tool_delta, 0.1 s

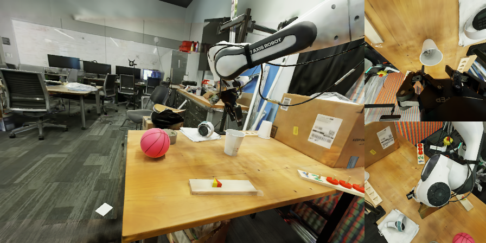R 277 173 657, 46 89 4, -6 -2 100, 66. Camera 330, 4 29 96, 99 -13 0

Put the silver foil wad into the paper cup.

R480493475502528498515
